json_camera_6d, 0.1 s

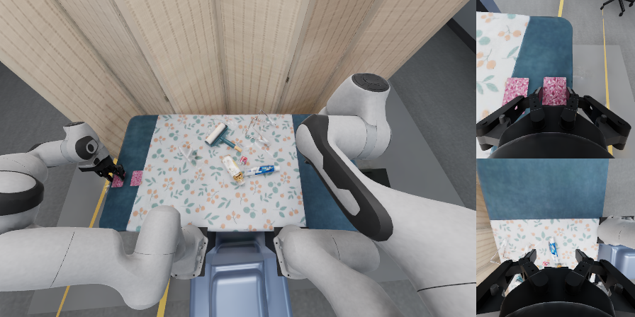R 263 -30 621, 0 38 93, -3 93 -38, 85. L -665 110 871, 4 77 64, -100 7 -2, 52. Camera 868, -1 -38 -92
{"right": {"position": [0.263, -0.030, 0.621], "rotation": [0.999, 0.030, -0.013, -0.033, 0.925, -0.378], "gripper": 0.085}, "left": {"position": [-0.665, 0.110, 0.871], "rotation": [0.065, 0.632, -0.772, -0.997, 0.073, -0.025], "gripper": 0.052}}

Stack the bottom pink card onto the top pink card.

{"right": {"position": [0.263, -0.030, 0.621], "rotation": [0.999, 0.030, -0.013, -0.033, 0.925, -0.378], "gripper": 0.085}, "left": {"position": [-0.665, 0.109, 0.873], "rotation": [0.063, 0.632, -0.772, -0.997, 0.073, -0.021], "gripper": 0.072}}
